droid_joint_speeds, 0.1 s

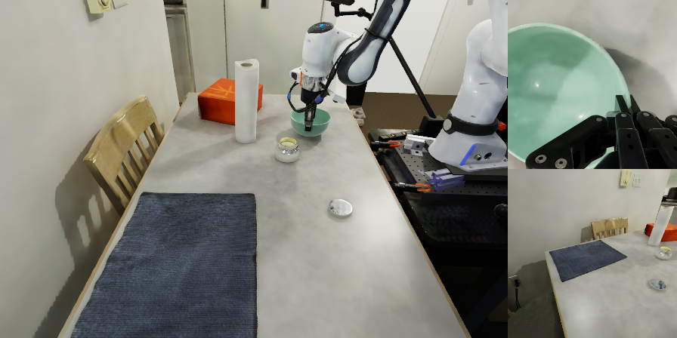R joints -6 16 -8 -142 -18 157 14, 448 -131 61, -5 -16 -99, 22 96 -16, 4. Camera 633 808 568, 1 -80 -60, -100 -2 1

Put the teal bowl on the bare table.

[-0.01, 0.00, 0.01, 0.00, -0.01, 0.01, 0.01, 1.00]
